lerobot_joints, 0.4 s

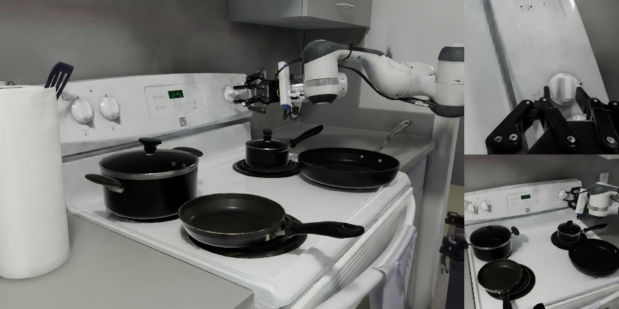R joints -59 84 89 -102 14 203 14, 853 -16 209, 93 34 -12, 24 -33 91, 45. Camera 211 1130 335, 48 -84 -24, -87 -50 0
{"j1.pos": -58.7, "j2.pos": 84.5, "j3.pos": 89.1, "j4.pos": -101.5, "j5.pos": 14.3, "j6.pos": 202.9, "j7.pos": 14.3, "grip.pos": 50}

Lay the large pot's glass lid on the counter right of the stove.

{"j1.pos": -57.7, "j2.pos": 60.4, "j3.pos": 80.4, "j4.pos": -109.1, "j5.pos": 24.8, "j6.pos": 196.0, "j7.pos": 15.1, "grip.pos": 50}
